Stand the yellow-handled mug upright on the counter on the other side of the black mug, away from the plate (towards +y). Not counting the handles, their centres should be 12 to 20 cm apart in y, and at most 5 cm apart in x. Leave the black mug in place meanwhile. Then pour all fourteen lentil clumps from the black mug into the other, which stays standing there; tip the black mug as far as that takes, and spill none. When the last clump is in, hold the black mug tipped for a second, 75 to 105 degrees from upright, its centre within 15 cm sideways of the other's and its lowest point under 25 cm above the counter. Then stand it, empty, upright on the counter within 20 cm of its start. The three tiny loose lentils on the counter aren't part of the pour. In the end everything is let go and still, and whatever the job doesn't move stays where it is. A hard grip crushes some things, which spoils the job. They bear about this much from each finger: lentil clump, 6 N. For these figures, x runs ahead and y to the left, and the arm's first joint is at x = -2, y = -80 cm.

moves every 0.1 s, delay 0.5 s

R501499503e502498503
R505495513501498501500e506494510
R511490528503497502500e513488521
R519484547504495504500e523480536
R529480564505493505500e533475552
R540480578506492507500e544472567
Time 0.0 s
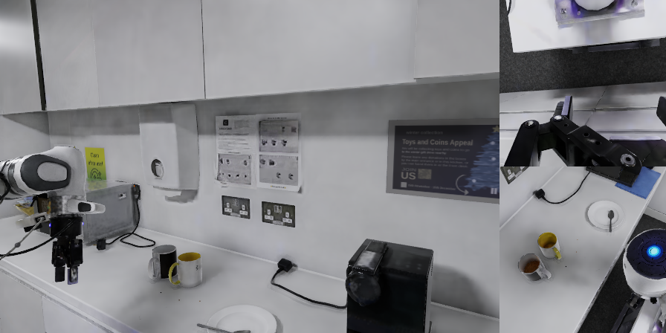C508 R384600440507595469426526563088e331518353

R552483590507492508500e554473579
R564489598507492508500e564478589
R574497602507492508500e571486594
R583506603507492507500e576496597
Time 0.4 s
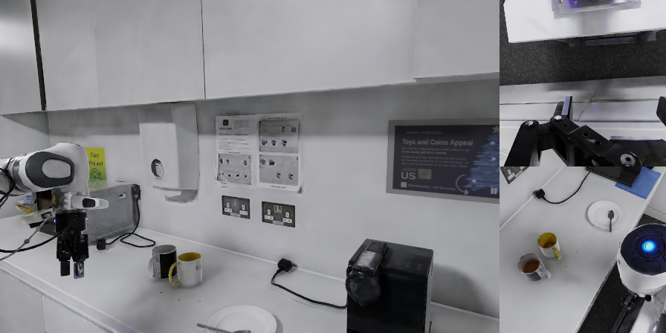C508 R387597449507596474424522561088e335515359

R589514600507493505500e578508595
R593522594507493504500e577519590
R592528585506494502500e573528583
R588532576506494501500e568534574
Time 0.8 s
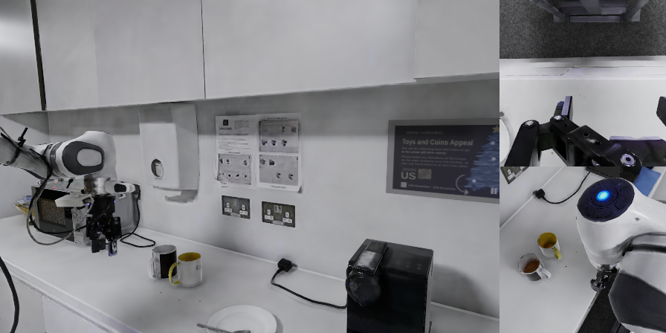C508 R399592471504599483419513557088e346509375

R581533564505495500500e561537563
R570530553505496499500e552537551
R556524541504497499500e540533539
R540515529503497499500e528525527
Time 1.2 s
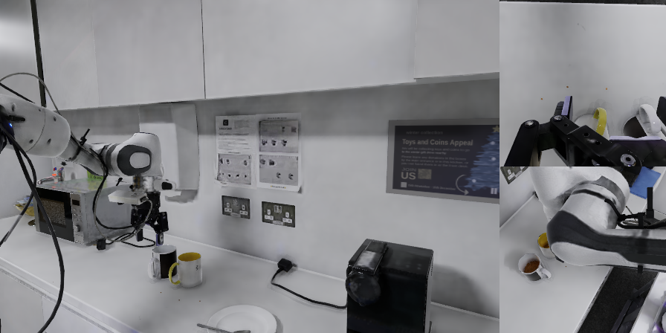C508 R426598501499600494415503552088e367511401

R525505519501497499500e517516516
R515498511
R509495506
R506494502
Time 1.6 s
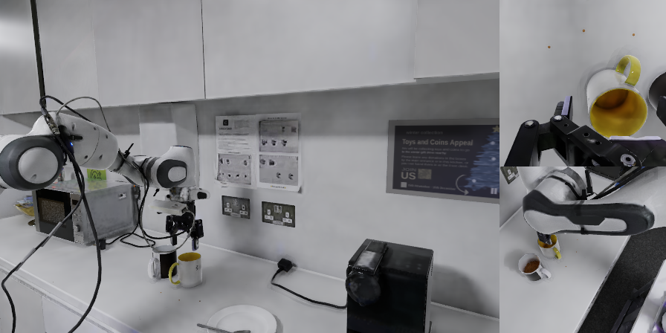C508 R447609516499600499413499550088e382519416

R505495500
R504496500
R503498499
hold
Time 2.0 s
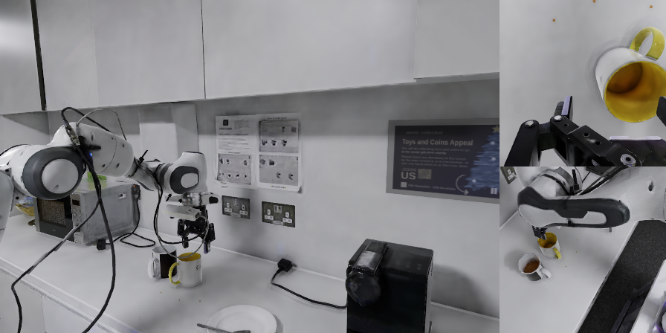C508 R452612520499600500413499549088e387523421

hold
hold
hold
hold
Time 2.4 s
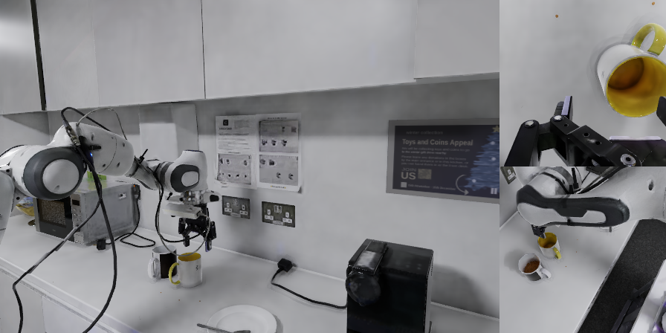C508 R453611520500600500412500548088e387523421

hold
hold
R499510499501500500460
R498522498501500500460
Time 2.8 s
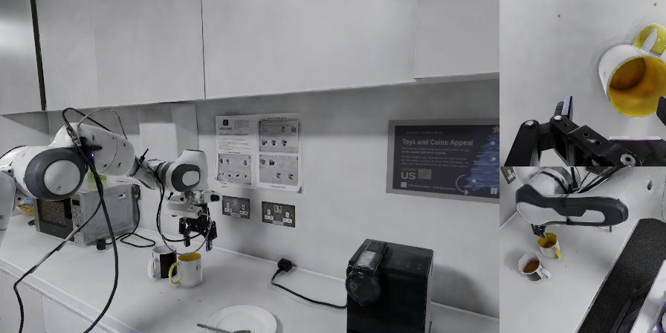C508 R453611520500600499412500547088e388524422

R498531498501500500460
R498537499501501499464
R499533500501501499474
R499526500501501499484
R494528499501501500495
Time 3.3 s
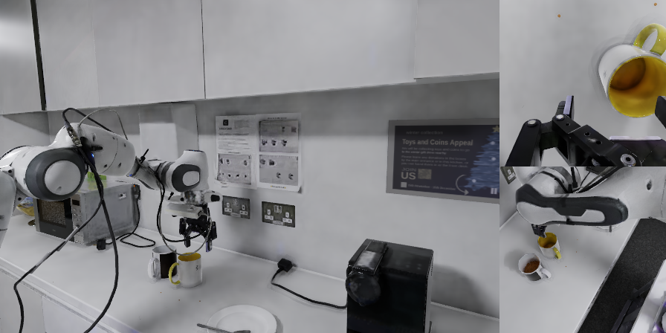C508 R453612520499600499412500547074e388524422

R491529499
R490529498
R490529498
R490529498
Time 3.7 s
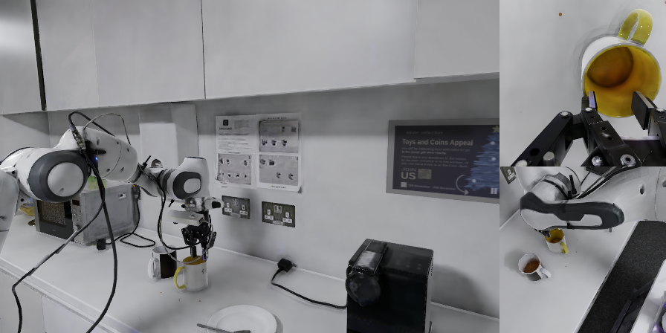C508 R455616520501600499412501547037e389525422

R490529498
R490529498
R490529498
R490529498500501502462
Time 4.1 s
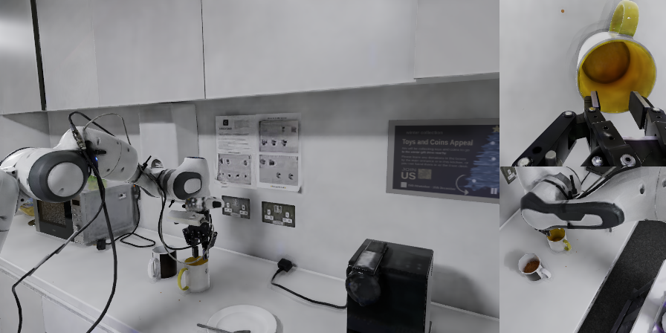C508 R455616520501600500412501547038e389525422

R490529498500501502462
R489527498500501502465
R488527498500501502476
R492519501501501501486
R496508501
R497502501503502499500
R498500501503502499500
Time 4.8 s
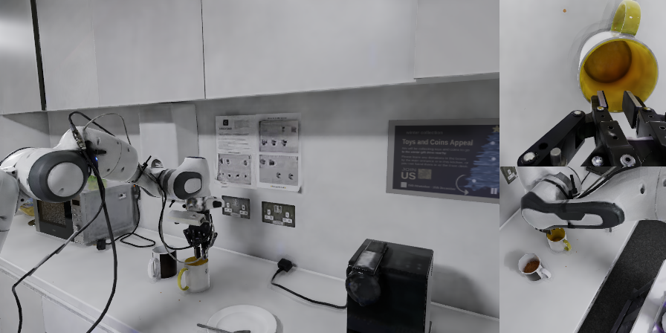C508 R455617520501600499412501547019e389525422

R497501501503502499500
R496501499
R496500498
R496498497
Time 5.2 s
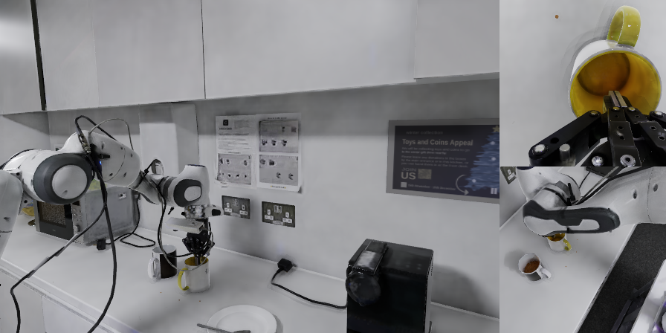C508 R454623520499600498411500546000e390526424

R496496498
R498483498
R499471499
R500458499
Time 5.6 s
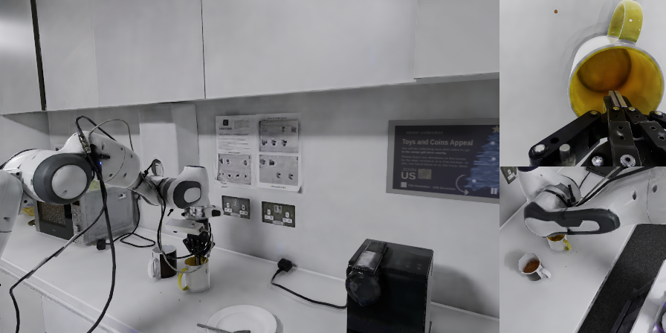C508 R454624520500600500412500547000e390526423

R500450498
R501461499
R501477500
R502492501498499502500
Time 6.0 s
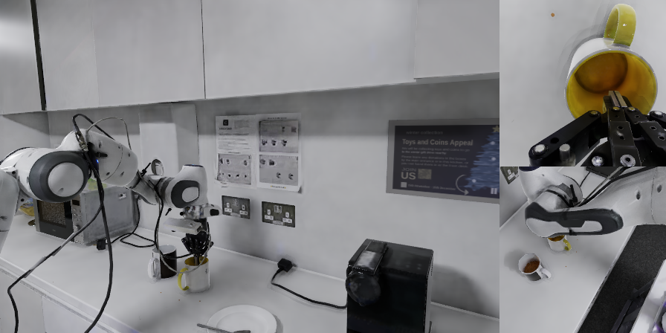C508 R453621520501600502412500548000e388524422

R502501501497499502500
R503503502497499502500
R503503503498499502500
R504502504
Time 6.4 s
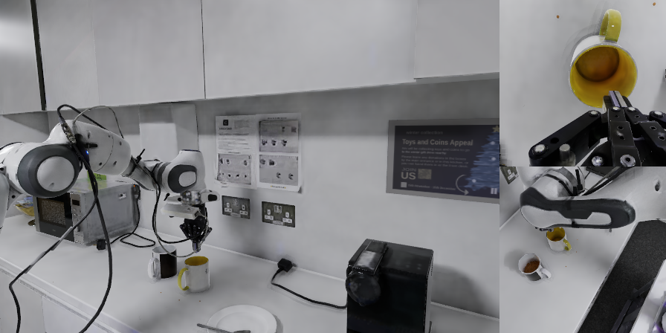C508 R452608520502600502412500548000e386522419

R505502505
R504501504
R503500503
hold
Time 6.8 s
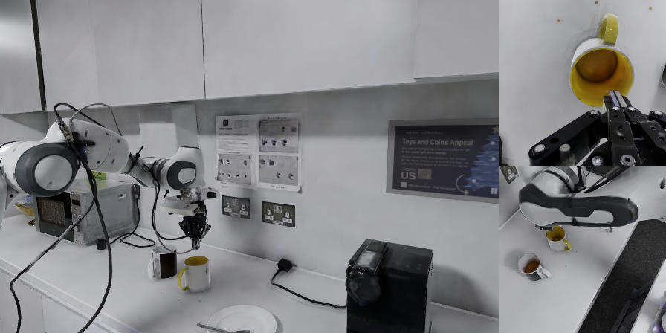C508 R452608519501600501412500548000e386521419

hold
hold
R499500498
R499500498
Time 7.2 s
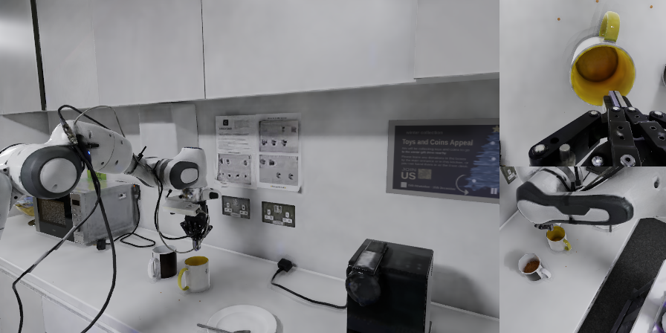C508 R453608520500600500412500548000e387523420

R499500498
R499500498
R499500498
R499500498
